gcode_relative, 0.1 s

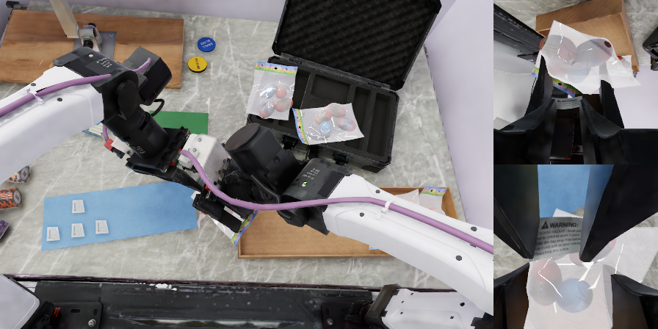R 211 -4 100, 21 61 -76, 94 -34 -1, 65. L 226 36 157, -25 -50 -83, 90 -43 -1, 25. Camera 13 4 707, 41 -9 -91, 0 -100 9

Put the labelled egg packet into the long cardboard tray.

T1 G91 G1 X0.0 Y0.0 Z0.0 A0.0 B0.0 C0.0 S58.1
T2 G91 G1 X-0.3 Y0.4 Z-0.3 A0.0 B0.0 C0.0 S19.6
